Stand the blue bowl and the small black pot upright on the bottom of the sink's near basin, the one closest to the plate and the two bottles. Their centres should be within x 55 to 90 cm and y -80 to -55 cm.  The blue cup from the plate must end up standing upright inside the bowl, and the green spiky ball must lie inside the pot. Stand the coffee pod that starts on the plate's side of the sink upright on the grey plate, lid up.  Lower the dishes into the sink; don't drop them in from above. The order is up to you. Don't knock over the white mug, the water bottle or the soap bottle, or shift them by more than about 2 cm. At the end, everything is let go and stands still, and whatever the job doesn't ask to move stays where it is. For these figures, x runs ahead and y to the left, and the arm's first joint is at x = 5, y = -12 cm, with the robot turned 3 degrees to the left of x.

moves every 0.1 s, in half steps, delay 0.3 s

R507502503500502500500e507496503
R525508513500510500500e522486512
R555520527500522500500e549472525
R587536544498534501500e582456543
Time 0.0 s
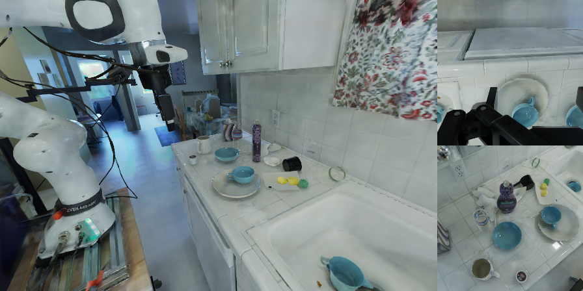C523 R459538378503599515458488590088e338470355

R615556562499546503500e618444558
R640578574499554506500e652440574
R657600582500562507500e680444584
R664624585501568509500e701456592
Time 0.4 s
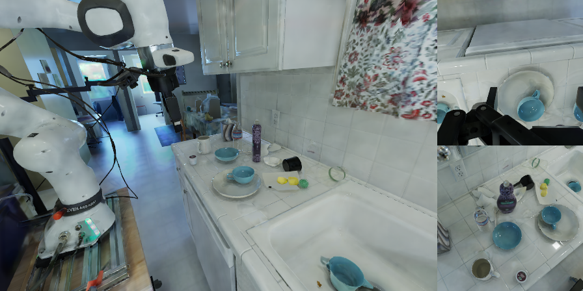C523 R465541382506599515467488594088e343467358

R662648586504570510500e714476593
R653668587506572510500e717498591
R638680583509572511500e712518583
R618682577509570511500e698536573
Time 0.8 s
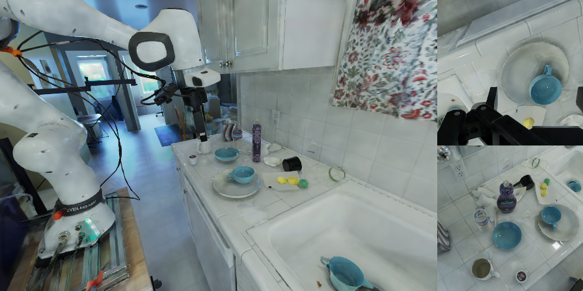C523 R488558396510599514501486599088e368461369

R596672569509564511500e678548559
R578652559510556508500e650552549
R559620548509546506500e616550537
R541580535508534505500e578538526
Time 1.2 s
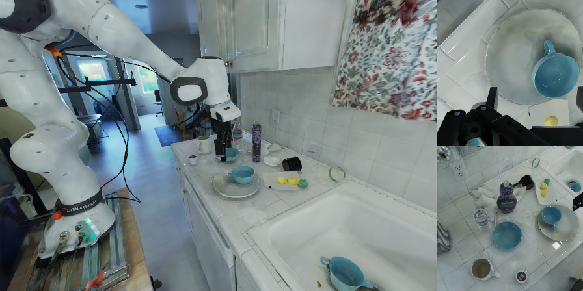C523 R503581407510599514531484594088e392462379

R527540523505522504500e544522512
R519512514503512501500
R514496510504508500500
R509492506503506498500
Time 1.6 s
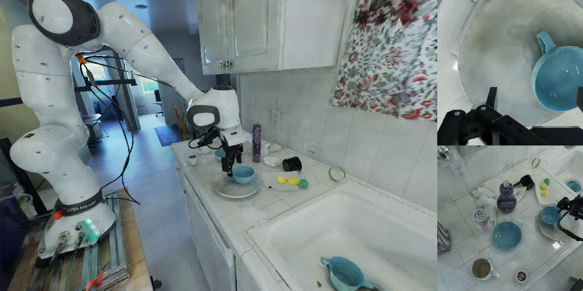C523 R510602413509598515551483584088e410468385

R507494503
R504496502
R502496503
R501496502
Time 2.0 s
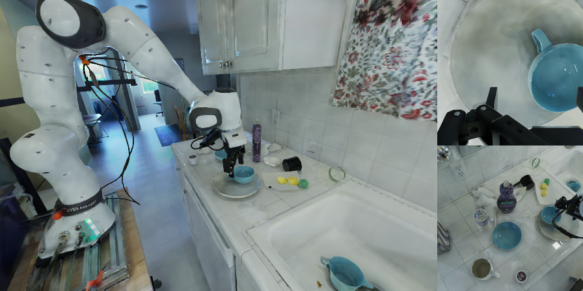C523 R511602414510598515553482583088e411469385

hold
hold
hold
hold
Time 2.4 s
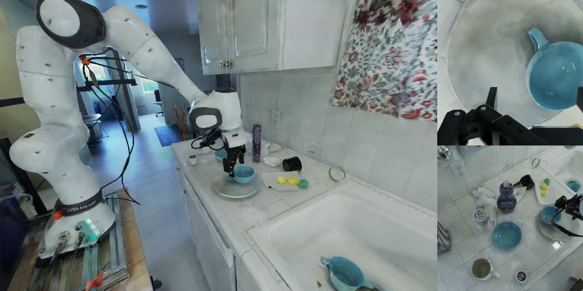C523 R512601414511598516554481582088e411469385

R500502500500498500460
R499506498500496500460
R501512497498494501460
R502516496498492501460
R502520496498490501465
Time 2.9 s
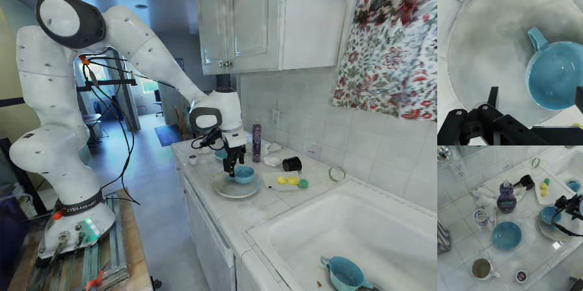C523 R512601415511598516554481582075e412469385

R502524496500488500475
R505526497500486500486
R506526498500486500500
R508540502500488500500
